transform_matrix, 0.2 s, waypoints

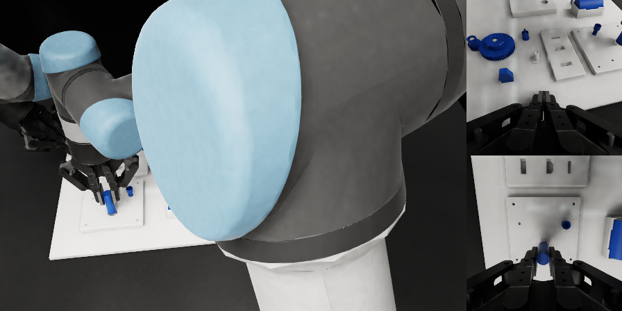R 436 186 64, 0 0 -100, 7 -100 0, 15. L 599 287 28, -13 -69 -71, -98 19 0, 1. Camera -119 4 697, 71 -5 -70, -6 -100 1
right matrix: 0.998 0.067 -0.002 0.436 0.067 -0.998 -0.003 0.186 -0.002 0.003 -1.000 0.064; gripper: 0.015
left matrix: -0.134 -0.983 -0.128 0.599 -0.695 0.185 -0.694 0.287 0.706 -0.004 -0.708 0.028; gripper: 0.001

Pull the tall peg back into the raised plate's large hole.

right matrix: 0.997 0.077 -0.006 0.437 0.077 -0.997 0.006 0.187 -0.005 -0.006 -1.000 0.083; gripper: 0.000
left matrix: -0.134 -0.982 -0.133 0.599 -0.696 0.188 -0.693 0.287 0.705 0.000 -0.709 0.028; gripper: 0.000
